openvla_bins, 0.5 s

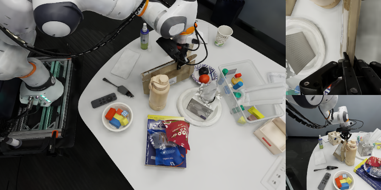R 182 -146 944, 4 63 78, -45 -68 58, 7. Camera 918, 0 -47 -88

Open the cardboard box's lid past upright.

126 127 121 157 116 137 0
